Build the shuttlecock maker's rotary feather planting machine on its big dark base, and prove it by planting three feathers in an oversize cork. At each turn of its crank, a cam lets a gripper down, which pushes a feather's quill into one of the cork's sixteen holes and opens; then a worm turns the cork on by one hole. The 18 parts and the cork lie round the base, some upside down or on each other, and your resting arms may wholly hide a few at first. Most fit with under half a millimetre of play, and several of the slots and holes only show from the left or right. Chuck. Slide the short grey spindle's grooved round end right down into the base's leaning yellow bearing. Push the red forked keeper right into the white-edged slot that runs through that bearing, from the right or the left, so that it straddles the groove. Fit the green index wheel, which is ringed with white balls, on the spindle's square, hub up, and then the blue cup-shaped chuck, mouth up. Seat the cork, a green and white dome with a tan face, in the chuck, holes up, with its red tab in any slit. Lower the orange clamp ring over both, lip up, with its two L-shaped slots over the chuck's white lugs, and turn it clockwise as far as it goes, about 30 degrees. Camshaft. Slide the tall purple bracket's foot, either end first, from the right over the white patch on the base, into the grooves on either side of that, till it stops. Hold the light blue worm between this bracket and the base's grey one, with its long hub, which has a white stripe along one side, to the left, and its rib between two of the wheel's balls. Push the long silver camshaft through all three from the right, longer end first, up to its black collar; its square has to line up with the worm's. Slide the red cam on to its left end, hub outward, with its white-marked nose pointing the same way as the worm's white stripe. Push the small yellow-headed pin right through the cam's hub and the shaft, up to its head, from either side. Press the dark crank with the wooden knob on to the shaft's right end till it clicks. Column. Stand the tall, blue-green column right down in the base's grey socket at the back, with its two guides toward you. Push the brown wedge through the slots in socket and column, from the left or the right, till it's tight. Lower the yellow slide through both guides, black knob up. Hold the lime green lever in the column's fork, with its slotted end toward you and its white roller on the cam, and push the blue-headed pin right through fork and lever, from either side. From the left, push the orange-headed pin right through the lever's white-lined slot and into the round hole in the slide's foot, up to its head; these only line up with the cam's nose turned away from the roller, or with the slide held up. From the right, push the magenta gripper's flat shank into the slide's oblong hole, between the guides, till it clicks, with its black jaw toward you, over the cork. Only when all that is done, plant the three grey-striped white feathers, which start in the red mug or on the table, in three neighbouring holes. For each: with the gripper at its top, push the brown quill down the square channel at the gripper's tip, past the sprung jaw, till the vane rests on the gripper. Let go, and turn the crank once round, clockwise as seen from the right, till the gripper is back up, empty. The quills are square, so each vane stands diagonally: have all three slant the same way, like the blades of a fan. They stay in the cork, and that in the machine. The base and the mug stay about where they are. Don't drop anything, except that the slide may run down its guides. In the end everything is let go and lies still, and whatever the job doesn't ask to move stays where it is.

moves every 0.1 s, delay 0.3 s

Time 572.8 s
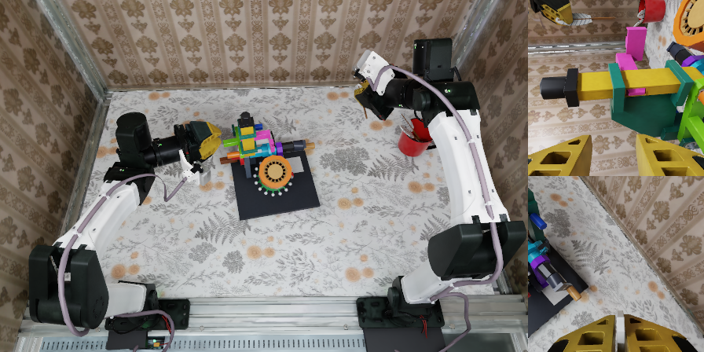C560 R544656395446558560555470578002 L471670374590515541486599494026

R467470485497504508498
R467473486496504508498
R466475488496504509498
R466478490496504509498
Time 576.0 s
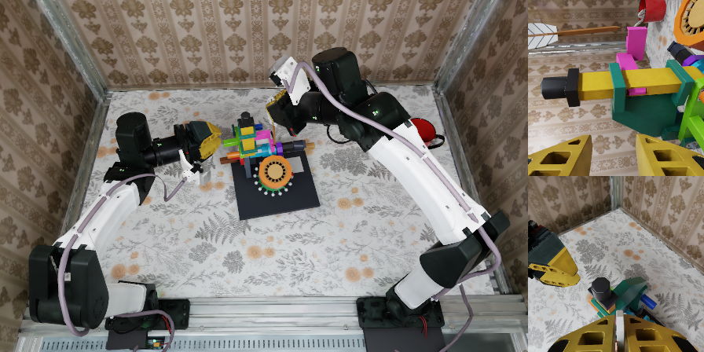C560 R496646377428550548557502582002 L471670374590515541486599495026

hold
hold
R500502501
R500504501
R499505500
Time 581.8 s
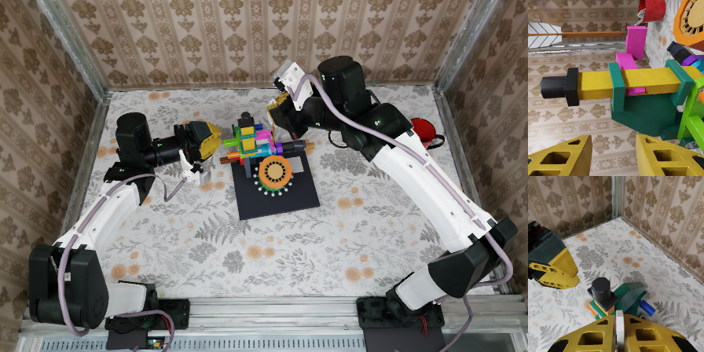C560 R497647376426545549555499584002 L471670374590515541486599494026

hold
R500497501
R500496501
R500496501
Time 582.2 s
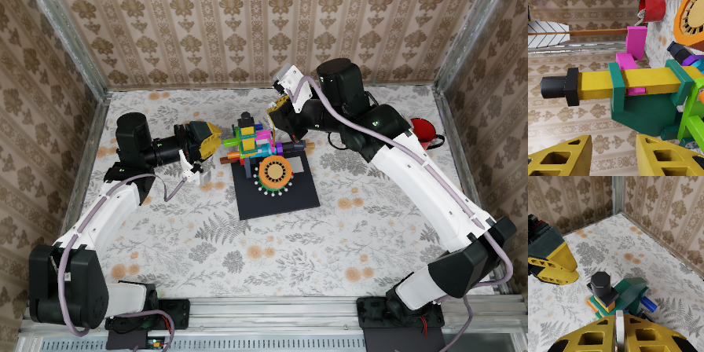C560 R497649376426547549555500584002 L471670374590515541486599494026

R500496501
R500497501
R500498501
hold
hold
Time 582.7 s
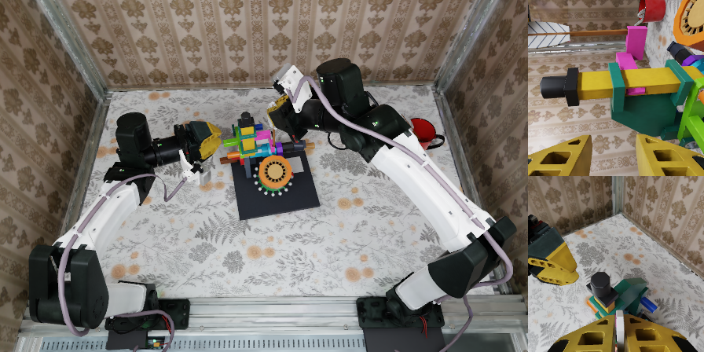C560 R497649376426546549555499584002 L471670374590515541486599494026

hold
hold
hold
R500502498500501500508
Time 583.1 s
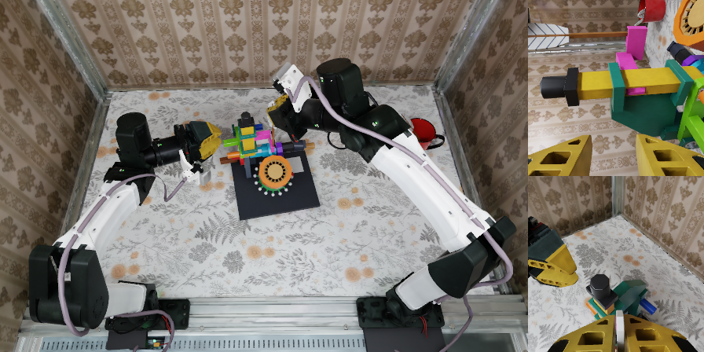C560 R497649376426546549555499584002 L471670374590515541486599494026

R500504497
R501506497
R502503498
R503500498
R502500498501501501500
R502502498
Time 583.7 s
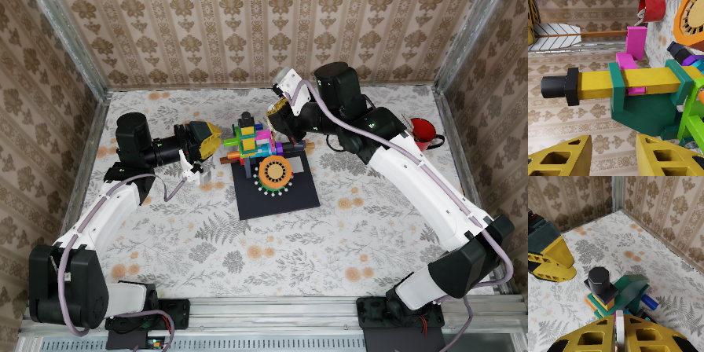C560 R497652377426547548555500584003 L471670374590515541486599494026

R502502499
R502503499
R502503498
R502502498
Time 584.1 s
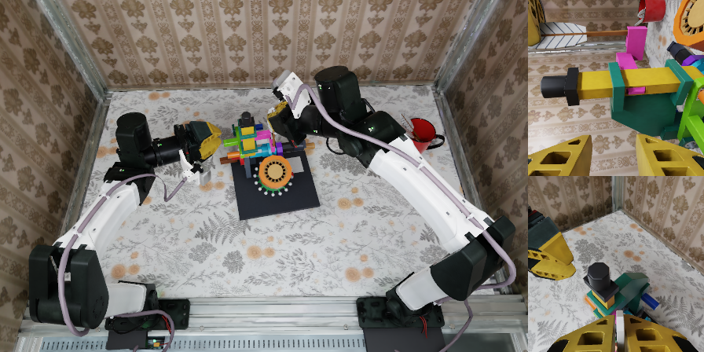C560 R497654376426547549555500584003 L471670374590515541486599494026

R502502498
R502503499
R502502499
R502502499
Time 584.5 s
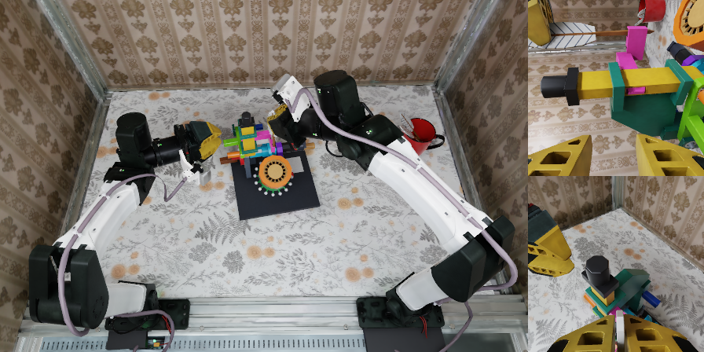C560 R497656376426547549555500584003 L471670374590515541486599494026

R502503499
R502501498
R502502499
R502503499
